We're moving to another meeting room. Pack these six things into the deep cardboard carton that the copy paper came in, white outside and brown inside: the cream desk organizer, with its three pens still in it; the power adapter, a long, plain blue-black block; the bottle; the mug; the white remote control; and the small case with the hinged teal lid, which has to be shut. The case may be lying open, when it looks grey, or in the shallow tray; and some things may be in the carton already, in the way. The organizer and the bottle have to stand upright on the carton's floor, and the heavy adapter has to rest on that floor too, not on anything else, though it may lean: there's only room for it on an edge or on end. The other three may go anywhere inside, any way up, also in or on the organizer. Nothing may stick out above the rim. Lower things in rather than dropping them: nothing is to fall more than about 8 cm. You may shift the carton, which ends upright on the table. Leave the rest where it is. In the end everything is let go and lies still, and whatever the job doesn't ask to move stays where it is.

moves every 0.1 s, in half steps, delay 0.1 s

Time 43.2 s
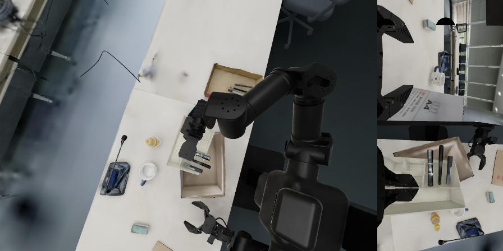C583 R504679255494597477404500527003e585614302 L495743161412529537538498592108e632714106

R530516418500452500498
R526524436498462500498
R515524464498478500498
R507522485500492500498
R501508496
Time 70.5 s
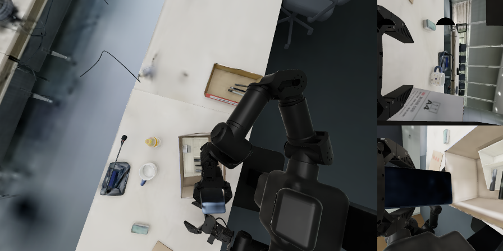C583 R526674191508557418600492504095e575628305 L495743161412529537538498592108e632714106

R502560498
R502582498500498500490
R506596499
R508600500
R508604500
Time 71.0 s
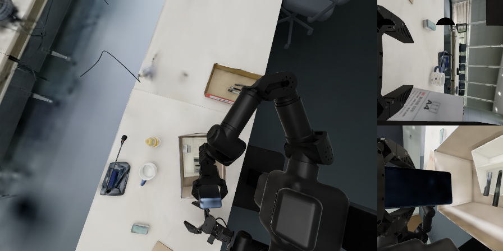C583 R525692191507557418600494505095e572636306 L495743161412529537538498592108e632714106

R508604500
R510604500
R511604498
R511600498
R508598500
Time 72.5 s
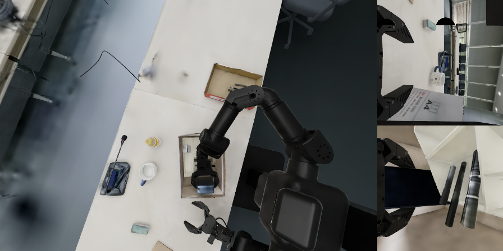C583 R525733191508557418600493505095e565655304 L495743161412529537538498592108e632714106

R507504497
R507504497
R506502499
R504502499
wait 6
R500500500500500500514
R500500500500500500513
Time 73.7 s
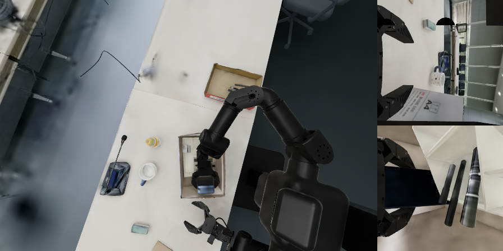C583 R526734191508557418600493505095e565655304 L495743161412529537538498592108e632714106

R500500500500500500512
R500502502502502498507
hold
hold
hold
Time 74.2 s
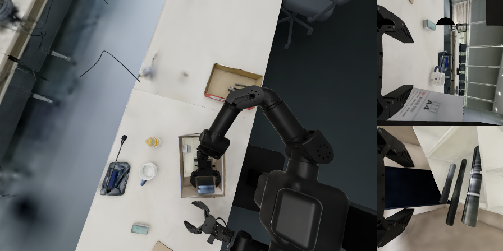C583 R526733191508557418600492504107e565654304 L495743161412529537538498592108e632714106

hold
R497486506
R495472507500500502500
R493444515
R492424519
R487402524
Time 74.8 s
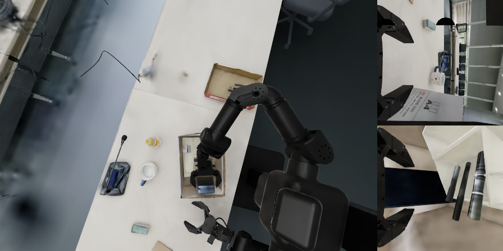C583 R525724193508557418600492504107e568650306 L495743161412529537538498592108e632714106

R489392526
R482406529500504502500
R478422529502506500500
R457442545507520497500
R434448561509532498500
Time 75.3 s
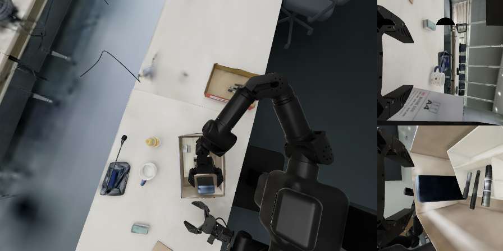C583 R521703200504558419600490498107e575640309 L495743161412529537538498592108e632714106

R412460581513546496500
R400466589515554495500
R395474594515556495500
R395480596515556495500
R395488596516558493500e494462479
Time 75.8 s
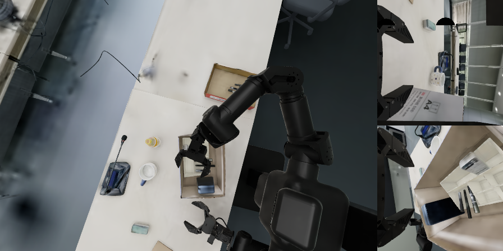C583 R496697223472569433587488452107e578632308 L495743161412529537538498592108e632714106

R397492597516558493500e483462470
R398498601518558493500
R398500601516558493500
R399506595515558495500
R402512591515556495500
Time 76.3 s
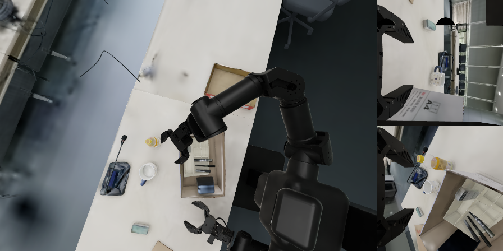C583 R469695247448578465550494414107e572626300 L495743161412529537538498592108e632714106

R419522572513544494500
R430528560511536496500
R453532534507522497500
R471532515503510496500
R487520504
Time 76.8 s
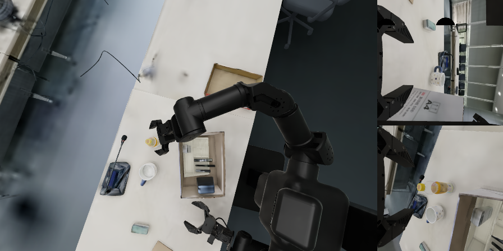C583 R454701259444582485525500403107e563626291 L495743161412529537538498592108e632714106

R496510501
R502504502
R502504500
R502504502
R502504502
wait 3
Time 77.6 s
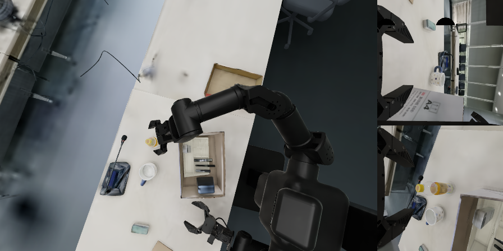C583 R454702260444582486525500403107e561627290 L495743161412529537538498592108e632714106

hold
R500500500500500500460
R500500500500500500460
R500500500500500500460
R500500500500500500471
R500500500500500500487
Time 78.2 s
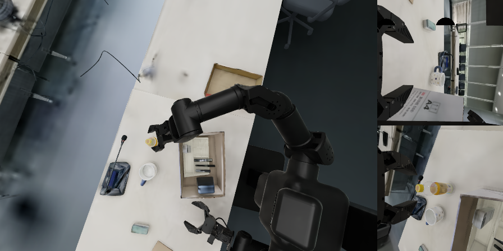C583 R454702260444582486525500403065e561627290 L495743161412529537538498592108e632714106

R500500500500500500495
hold
hold
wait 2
R492510499
R485522495
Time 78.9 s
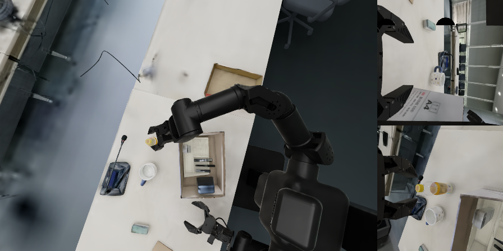C583 R453702260445582485525500403061e560628289 L495743161412529537538498592108e632714106

R475538493
R471546491
R475542493
R481532494
R482522497
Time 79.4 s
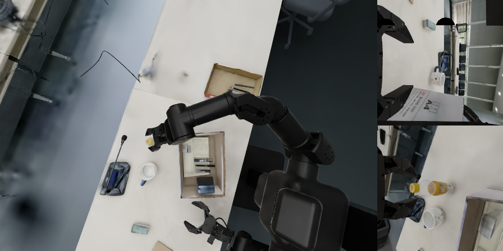C583 R447711258445582485525500403061e556632286 L495743161412529537538498592108e632714106

R485522495
R491512496
R496504499
R498498500
hold
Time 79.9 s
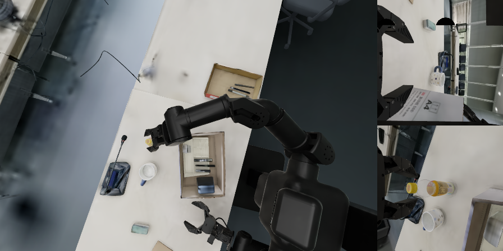C583 R446714257445582485525499403061e554635284 L495743161412529537538498592108e632714106

hold
R498500500500500502460
R500500500500500502460
R502500500500500500460
R498498500500500500466
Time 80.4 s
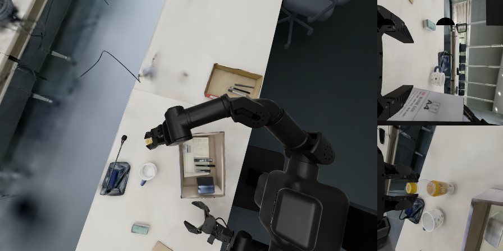C583 R446714257444582485525500403030e554635284 L495743161412529537538498592108e632714106

R498498500500500500471
R498498498500500500471
R500498500500500500471
R500500500
hold
R500486500
R500472500
R501444496
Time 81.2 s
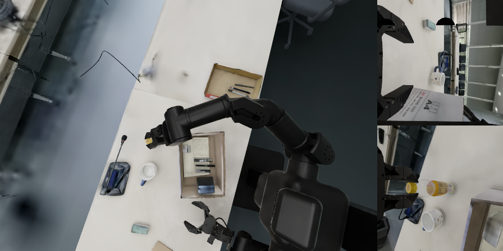C583 R446713258445582486525500403030e554633283 L495743161412529537538498592108e632714106

R502424490
R511402472500496502490
R523388455500494502490
R534380435499490504490
R542378426501488504490
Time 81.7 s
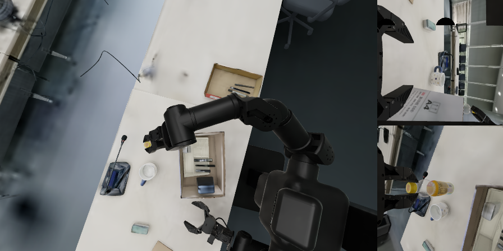C583 R451690250445582483528499404030e558623280 L495743161412529537538498592108e632714106

R552384420501488504490
R554386418501488504490
R563394414501486504490
R565396412501488506490
R571406412501486506490
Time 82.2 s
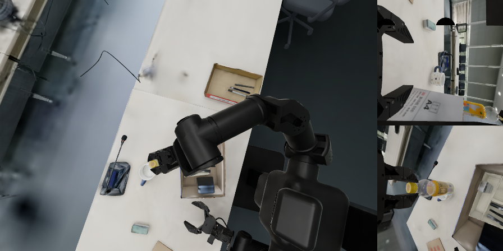C583 R466664229446581477538500407030e566609276 L495743161412529537538498592108e632714106

R577412413501486504490
R590430411502486502490
R598442410502486502490
R598466421502486500490
R592480430502488498490e535476496
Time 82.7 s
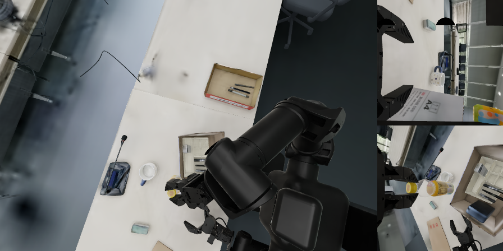C583 R489648206448580471549500413030e576598273 L495743161412529537538498592108e632714106

R575502447502490498490e522488502
R559514456502492498490
R535524478
R514528490
R502518500
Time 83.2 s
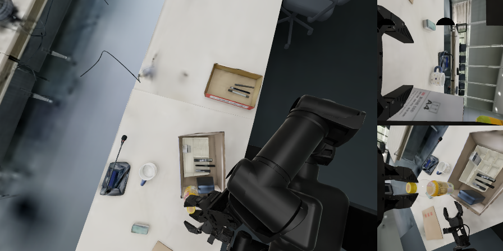C583 R502652196451582469554500416030e581595273 L495743161412529537538498592108e632714106

R499506504
R497500504e496506509
R497500504e496506509
hold
hold
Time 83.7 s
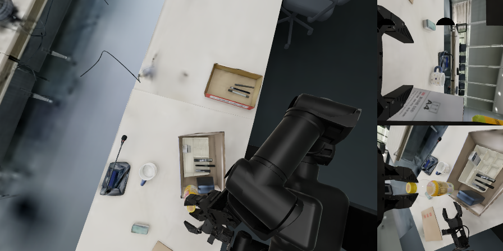C583 R502653196451582470554501416030e580596274 L495743161412529537538498592108e632714106

hold
R500514502
R500528502
R502558502
R502578502498500500490
R503596505
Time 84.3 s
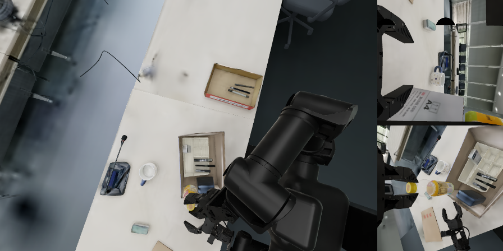C583 R501662196450581469553500416030e579599277 L495743161412529537538498592108e632714106

R503602505
R506604503
R506602501
R506602501
R506604501
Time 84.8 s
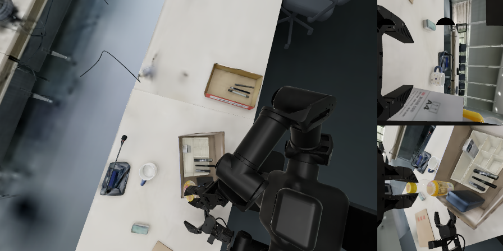C583 R501686196450581468554500416030e573606283 L495743161412529537538498592108e632714106

R506602503
R506598501e461550511
R506578501e468542508
R508562500
R504544501
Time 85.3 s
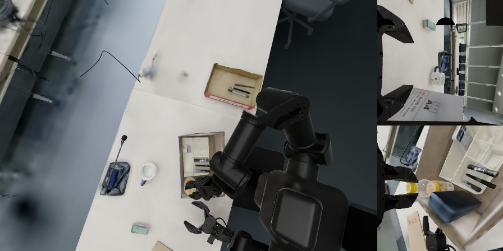C583 R501706196451581468554499416030e566615285 L495743161412529537538498592108e632714106

R504536501
R504532499
R504530499
R504520501
R504510501
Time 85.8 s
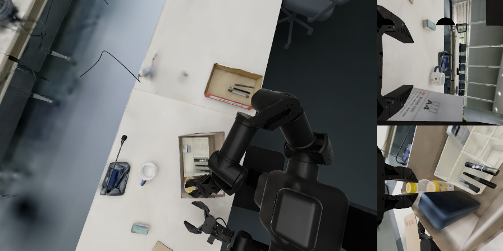C583 R502712197451581468553499415030e564618286 L495743161412529537538498592108e632714106

R502504500
hold
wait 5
R500500498500500500514 L500500500500500500460
R500500498500500500513 L500500500500500500460
R500500500500500500511 L500500500500500500463
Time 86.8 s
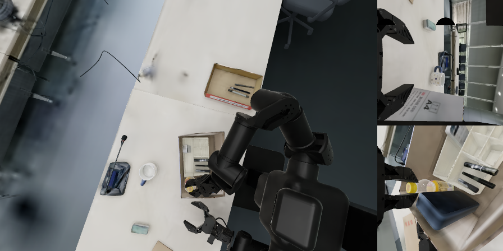C583 R502713197451581469553499415036e563619286 L495743161412529537538498592089e632714106

R500500500500500498505 L500500500500500500478
L500500500500500500493
hold
hold
hold
